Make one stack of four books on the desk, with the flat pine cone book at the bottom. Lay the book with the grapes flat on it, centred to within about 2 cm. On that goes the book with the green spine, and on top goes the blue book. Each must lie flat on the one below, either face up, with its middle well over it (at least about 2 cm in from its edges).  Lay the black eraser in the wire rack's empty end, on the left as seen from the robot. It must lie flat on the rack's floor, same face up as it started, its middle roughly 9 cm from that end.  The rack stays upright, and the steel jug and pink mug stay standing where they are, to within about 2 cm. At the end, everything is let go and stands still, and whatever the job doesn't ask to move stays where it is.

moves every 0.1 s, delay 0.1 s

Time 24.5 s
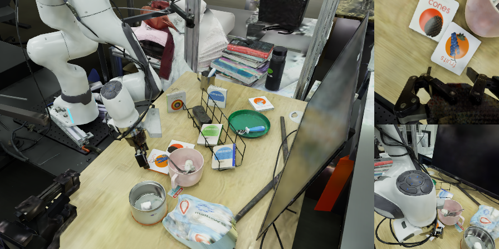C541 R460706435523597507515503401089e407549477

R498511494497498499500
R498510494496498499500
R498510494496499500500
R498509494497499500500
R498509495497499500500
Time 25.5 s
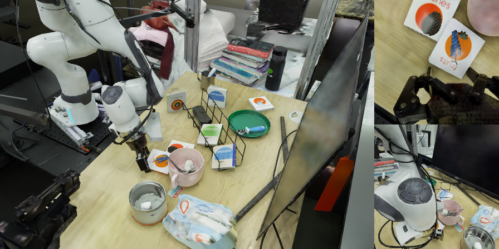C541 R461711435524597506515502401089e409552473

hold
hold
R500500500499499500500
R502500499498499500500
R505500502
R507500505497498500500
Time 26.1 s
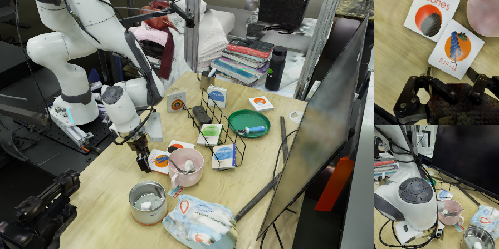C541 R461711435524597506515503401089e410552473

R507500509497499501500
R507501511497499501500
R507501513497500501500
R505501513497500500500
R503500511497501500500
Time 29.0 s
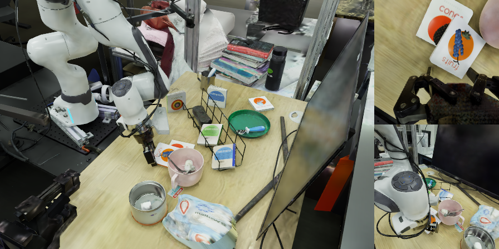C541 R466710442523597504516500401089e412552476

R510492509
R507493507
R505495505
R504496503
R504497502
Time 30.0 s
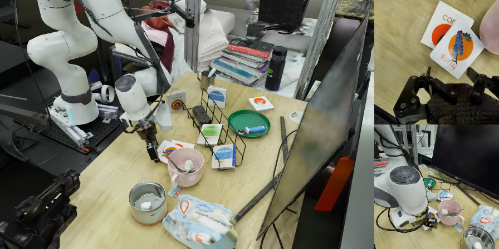C541 R469708444523597503516499401089e412551478

hold
hold
hold
hold
hold
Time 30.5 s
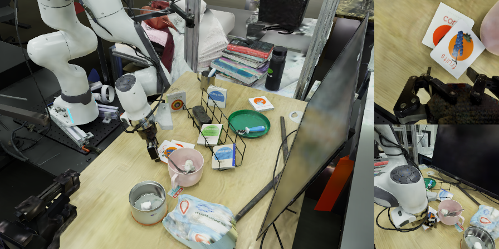C541 R469708445523597504516500401089e412550479

R503500502
R505500503500502500500
R510499506500505500500
R514499508500507500500
R517498509499507500500
R519498508499506499500
R520499504498503499500
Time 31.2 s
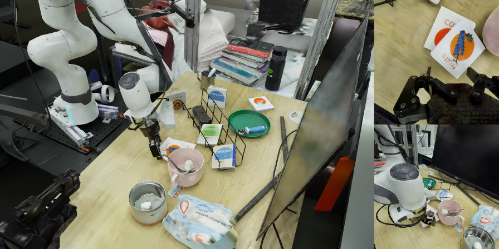C541 R472707448523597504510502401089e413550481

R521499501498499499500
R522500498497497499500
R523500498498495500500
R521502499498496500500
R518503499499497500500
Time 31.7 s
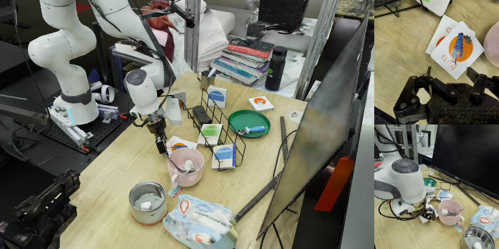C541 R478706451523597503513500401089e415550483

R513504499
R509505497
R507506497
R507506497
R506506497
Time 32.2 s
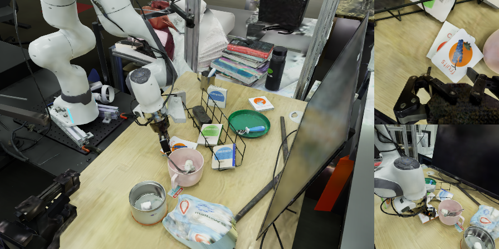C541 R480705451523597503515500401089e416550484

R505506498
R503505499
R502503500
hold
hold
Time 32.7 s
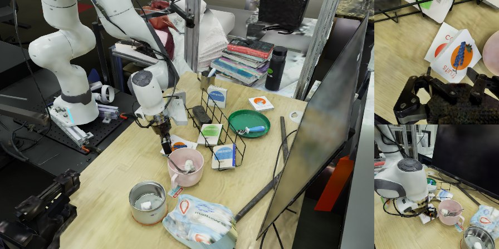C541 R482707450523597504515500401089e417552482

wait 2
R499498501
R498496500
R497493500
R495490500
R492490499500504506500
R488489499499508511500
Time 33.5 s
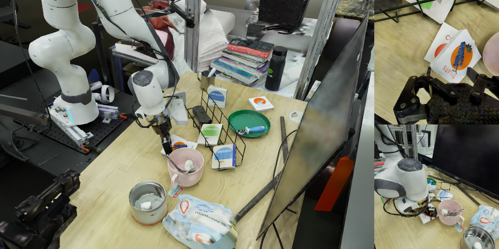C541 R482707450523597503515500401089e418552483

R486489501499512516500
R485488504499515517500
R488488504500513514500
R490488503500511510500
R493490501500507506500
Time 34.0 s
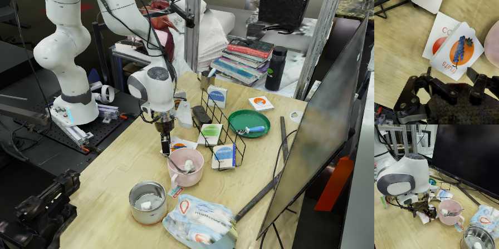C541 R478707450504600500504499400089e420551490

R495490500501505503500
R497491500501503501500
R498491501
R498491501
R498491502
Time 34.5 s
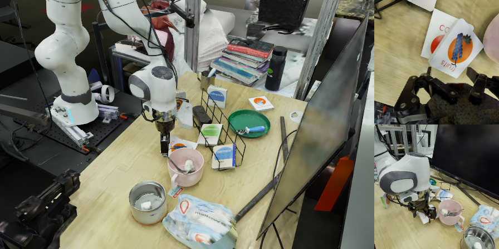C541 R477706449500600499500499400089e420551491

R499492502
R499493502
R499495502
R498498501
R497500501
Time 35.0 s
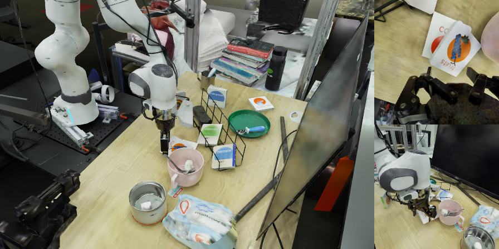C541 R477704450500600500499500400089e418550492

R497502501
R497502501
hold
hold
hold
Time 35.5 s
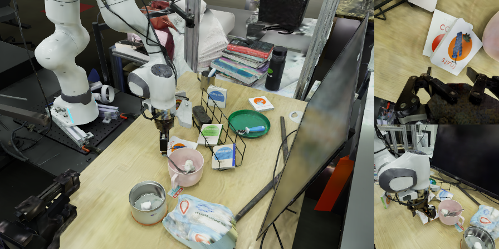C541 R476704450499600500499500400089e418549492

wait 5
R501501497500498499500
R501501494500496499500
R501502490500492500500
R501503486500488500500
R502507487500489500500
R504511488500491500500
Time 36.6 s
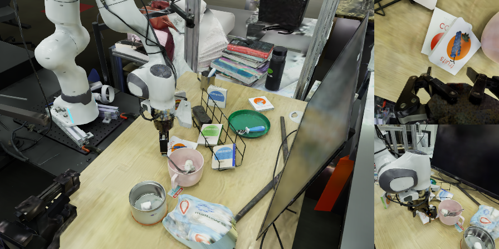C541 R476704448500600500504500400089e418549491

R506516492500494500500
R507520494500496500500
R508519497500497500500
R510517499
R511512501
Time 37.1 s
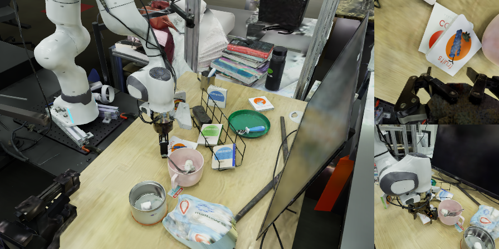C541 R475706447500600499508499400089e419550490

R512508503
R512505504
R511504505
R511503506
R510502507
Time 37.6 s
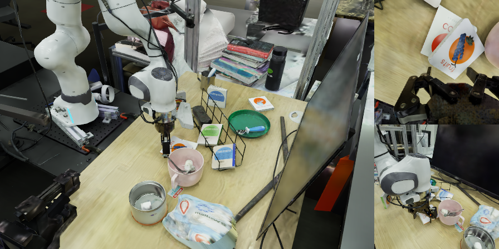C541 R477707449500600499510499401089e420551490

R510502507
R509501506
R507501504
R506502503
R506502503
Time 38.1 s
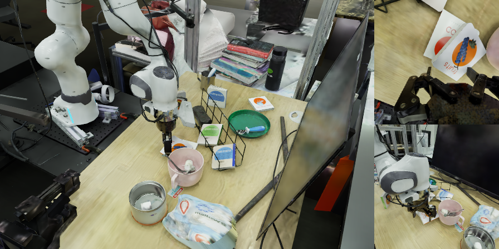C541 R478707450500600499511499401089e420551491

R506502503
R506502502
R505502502
R504502502
R502503501
R501503501
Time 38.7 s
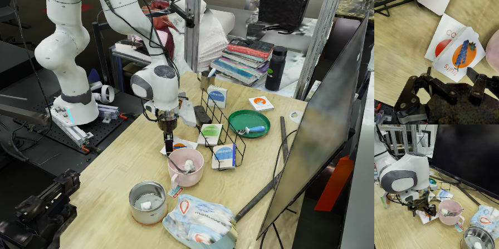C541 R479706451501600499510499401089e421551491

R500504500
R499503500
R499503500
R499502500
R499502500
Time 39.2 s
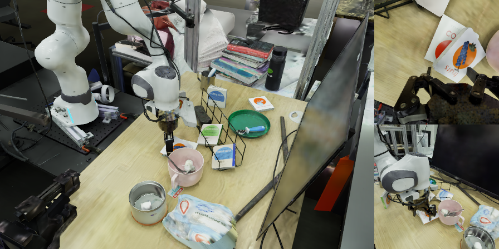C541 R480707451500600499509499400089e421551491

R499502500
R498500499
R498497498501499501500
R495497494
R492497490
R488498485
R485499481
R487501483
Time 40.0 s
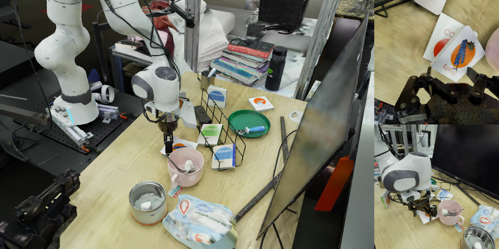C541 R479707450499600500509500400089e421552490

R491503488
R495506493
R498510495
R500509495
R501507494499498498500
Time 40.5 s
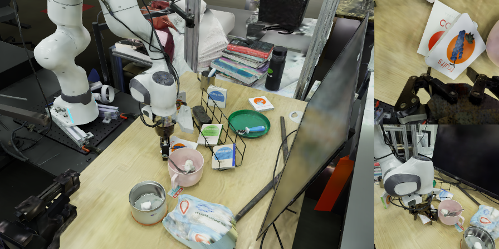C541 R476709448497600502508502400089e422553489

R502503493499498498500
R502500492498498497500
R502499492498498497500
R501499493498497497500
R501499493498497497500
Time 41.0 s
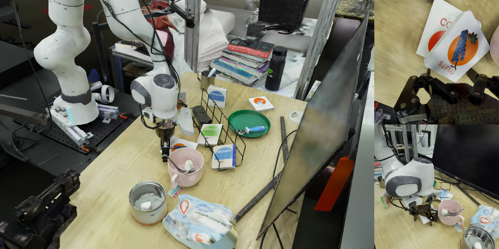C541 R476711448497600502508502400089e424554488

R500499494498498498500
R499498497
R499498500
R499498501
R498499502
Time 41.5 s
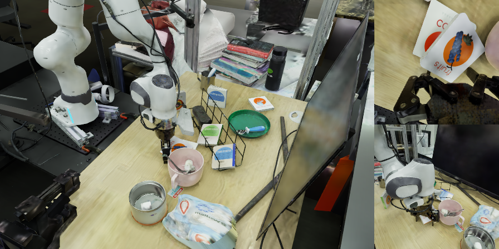C541 R477711445499600500510501401089e424554488

R498499502
R498498502
R499498501
R499498501
R499498501
R499498501
R499498501
R500498501
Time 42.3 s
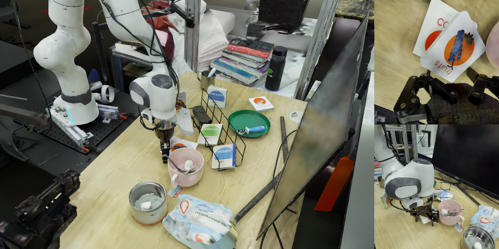C541 R476711446499600500510500401089e424554488

R500498500
hold
hold
hold
hold
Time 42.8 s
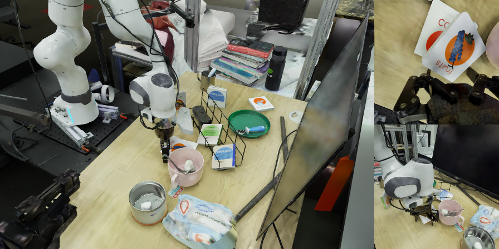C541 R476711446499600500511500401089e423554488

hold
R500500501
R501499503
R502498505500501500500
R503497506
R503496507
R503495507
R502494508
R502494508
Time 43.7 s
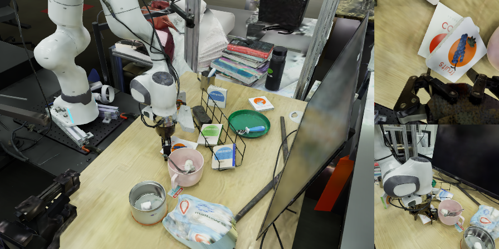C541 R477710448500600500512500401089e423553489

R502494508
R503494509
R502495509
R502496508501503501500
R501497506501503501500
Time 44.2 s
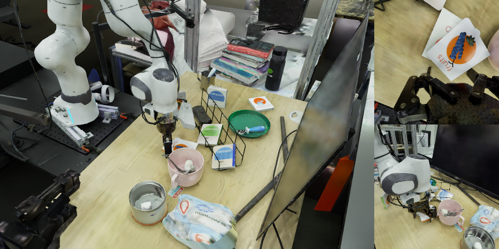C541 R478708450500600499512499401089e422552490

R500498504501503501500
R499499503
R499499503
R499499503
R499499503
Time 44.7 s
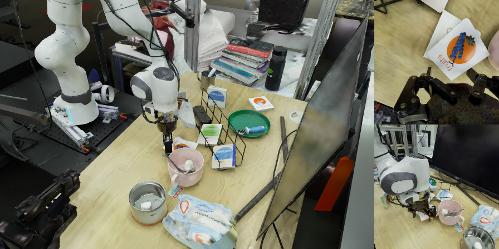C541 R479708451501600499510499401089e421552491

R499499502
hold
hold
hold
hold
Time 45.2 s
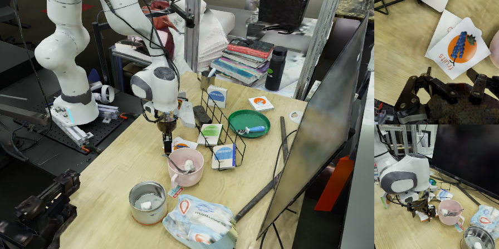C541 R478707451500600500509500400089e421551491

hold
R502501501
R504501502
R506501504
R509501505
R511500506
R512500506
R511501505500499500500
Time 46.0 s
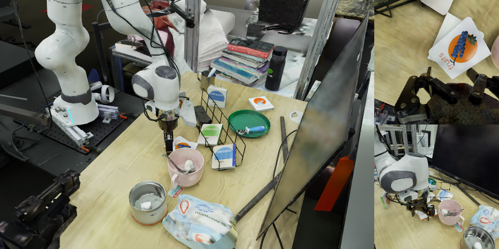C541 R480707453500600500509500400089e421551492

R510501504
R508502502
R506502500
R505502499
R505503498
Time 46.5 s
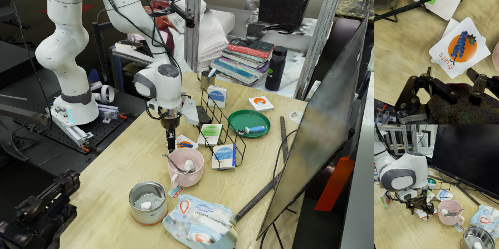C541 R481707455500600500510500400089e422552493

R505503498
R505503498
R504503498
R503503499
R502504499
R501504499
R501503500
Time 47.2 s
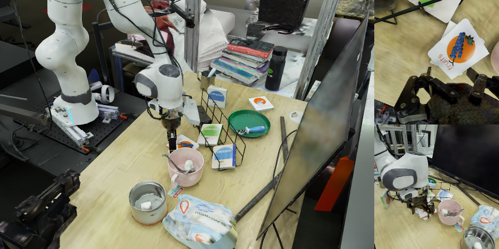C541 R482707454500600500510500400089e422552492

hold
hold
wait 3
R499492499
R498485498
R497475501500496499500
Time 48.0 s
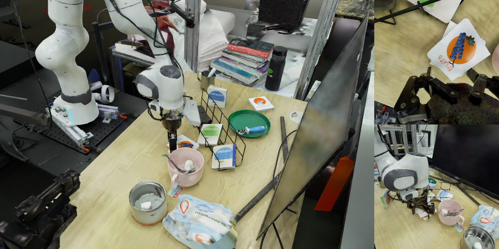C541 R483708454499600500510500400089e422552492

R495466505500492500500
R494463516501480500500
R493464525501469500500
R492470533501457499495
R491475537501450499495
